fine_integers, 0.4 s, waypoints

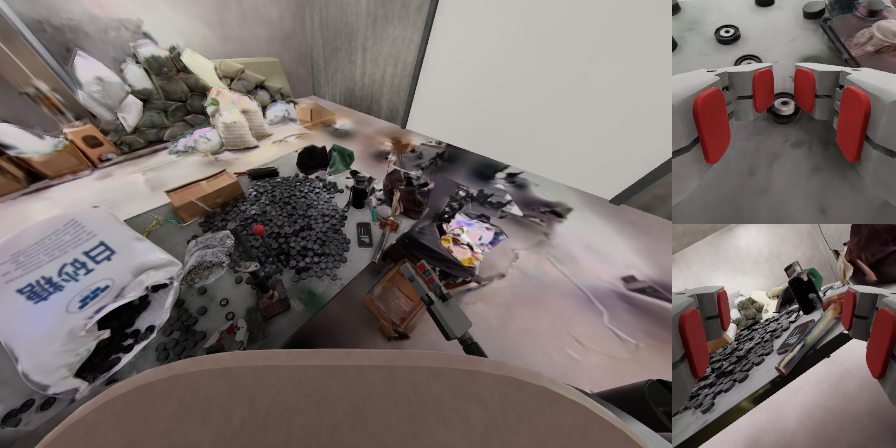R 456 -307 132, 92 39 10, 38 -76 -53, 106. L 262 393 25, 79 15 -59, 16 -99 -3, 21. Base. Camera 76 1 823, 66 1 -75, 0 -100 -1
45602,-30729,13165,-17417,1373,-17064,10600,26169,39326,2464,-27103,-1986,-13609,2077,0,0,0

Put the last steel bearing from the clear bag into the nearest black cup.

45594,-30738,13162,-17420,1375,-17066,10600,26211,39324,2503,-27101,-1982,-13616,2660,-4,-1,4
